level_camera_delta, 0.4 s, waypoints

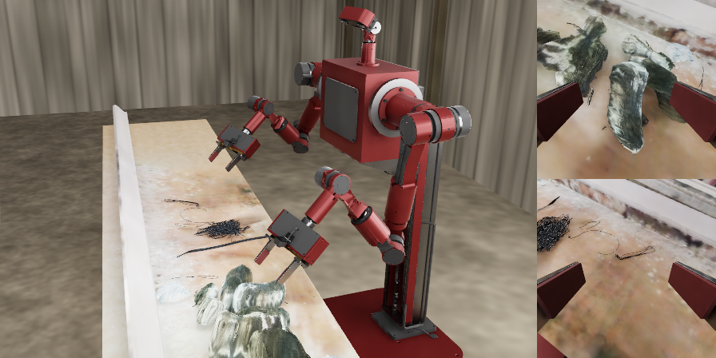R -182 716 2142, -62 62 -47, -69 -16 70, 92. L 6 749 1373, -64 69 -34, -58 -14 80, 92. Camera 855, 0 34 94, 100 0 0

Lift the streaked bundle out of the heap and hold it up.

R504474482502481475499 L499509520506492466499
